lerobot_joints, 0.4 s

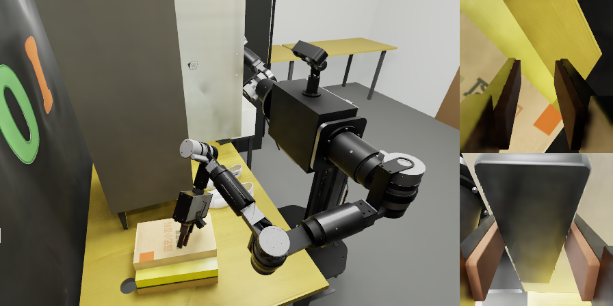R joints 55 16 1 -107 160 87 -27, 175 -391 549, 2 82 -57, 100 -2 0, 30. L joints 3 88 -16 -77 134 -117 -12, 589 260 175, 45 39 -80, 58 55 60, 19. Camera 634 813 883, -28 -77 -56, -94 34 0
{"right_j1.pos": 55.3, "right_j2.pos": 15.7, "right_j3.pos": 1.0, "right_j4.pos": -107.4, "right_j5.pos": 160.5, "right_j6.pos": 87.0, "right_j7.pos": -27.3, "right_grip.pos": 41, "left_j1.pos": 2.6, "left_j2.pos": 87.8, "left_j3.pos": -16.2, "left_j4.pos": -77.0, "left_j5.pos": 133.7, "left_j6.pos": -116.6, "left_j7.pos": -12.5, "left_grip.pos": 26}

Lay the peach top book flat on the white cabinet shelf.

{"right_j1.pos": 55.3, "right_j2.pos": 15.7, "right_j3.pos": 1.0, "right_j4.pos": -107.4, "right_j5.pos": 160.5, "right_j6.pos": 87.0, "right_j7.pos": -27.3, "right_grip.pos": 34, "left_j1.pos": 2.0, "left_j2.pos": 87.4, "left_j3.pos": -14.9, "left_j4.pos": -95.1, "left_j5.pos": 137.6, "left_j6.pos": -115.8, "left_j7.pos": -5.5, "left_grip.pos": 67}
